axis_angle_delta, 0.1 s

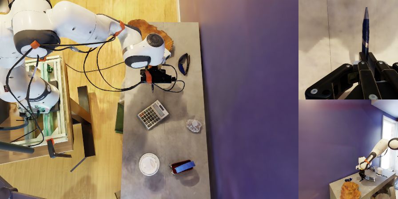R 581 -21 76, -2 -7 -100, -98 18 1, 10. Camera 475 -472 1192, 6 29 -95, 98 -18 0

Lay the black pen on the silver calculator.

position: -2.1 -7.4 1.2; rotation: 0.75 -0.25 -0.61 5.7; gripper: 0.0
